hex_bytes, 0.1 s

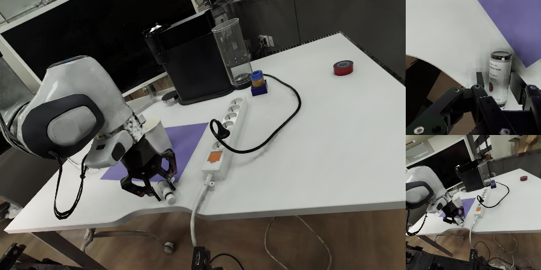R -250 361 366, 0 100 -1, 88 1 48, 39. Camera 376, -22 53 82, 93 38 0

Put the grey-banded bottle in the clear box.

800800800800800800905
